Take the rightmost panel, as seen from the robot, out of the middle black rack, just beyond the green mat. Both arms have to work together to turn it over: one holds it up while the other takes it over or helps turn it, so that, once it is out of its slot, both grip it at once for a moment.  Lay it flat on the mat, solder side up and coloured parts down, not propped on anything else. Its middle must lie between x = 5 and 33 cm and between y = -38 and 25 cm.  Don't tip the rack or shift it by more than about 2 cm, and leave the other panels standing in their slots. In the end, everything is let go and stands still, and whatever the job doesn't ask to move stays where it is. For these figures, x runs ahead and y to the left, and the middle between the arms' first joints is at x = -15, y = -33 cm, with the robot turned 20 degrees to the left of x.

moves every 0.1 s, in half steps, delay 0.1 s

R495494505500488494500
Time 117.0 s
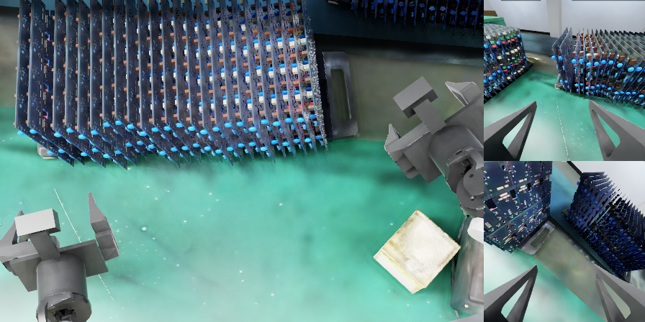C571 R560711344483561578577459548089e662667248 L439714309476538590597500525089e484701157

R489482512499478487500 L504500501
R489470520499470481490 L506500502
R491456533503468480490e525430571 L504498501
R490458530503464480490e523426570 L504498501
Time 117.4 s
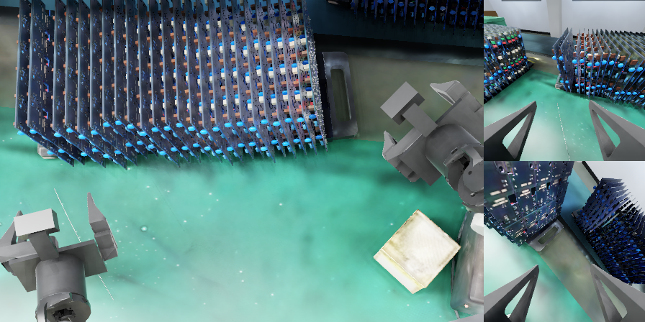C571 R556710344475565572563455563078e665661254 L439714309476538590597500525089e484701157

R487460528501462480495e518430565 L504498501
R488456532502460476491e513434561 L504500501
R489454536502460476494e507440560
R485454533500456475492e504444557
